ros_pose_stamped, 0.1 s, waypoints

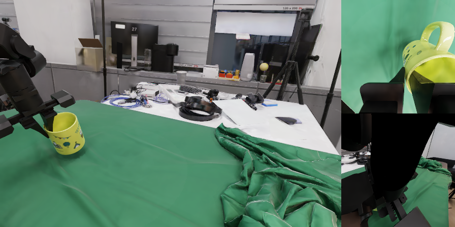R 406 184 98, 29 -3 -95, 90 -33 29, 3. Camera 85 -298 352, 87 34 -34, 38 -92 6
pose: {position: {x: 0.4062, y: 0.1844, z: 0.0976}, orientation: {x: 0.808, y: 0.570, z: 0.112, w: 0.100}}
gripper: {position: 0.0030}

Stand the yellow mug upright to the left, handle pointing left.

pose: {position: {x: 0.4158, y: 0.2027, z: 0.0996}, orientation: {x: 0.746, y: 0.661, z: 0.020, w: 0.082}}
gripper: {position: 0.0000}
